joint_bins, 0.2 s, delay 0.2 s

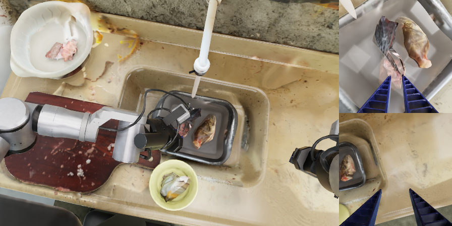R joints -60 -119 57 -101 -110 69 -71, 316 -504 280, 24 -7 -97, -25 -97 1, 57. L joints -80 16 -80 -82 53 52 34, 370 -184 63, 29 -46 -84, -66 -73 17, 23. Camera 198 -178 962, 26 4 -97, 20 -98 1

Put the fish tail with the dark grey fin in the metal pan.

128 128 128 128 128 128 128 141 128 128 128 129 130 127 130 0
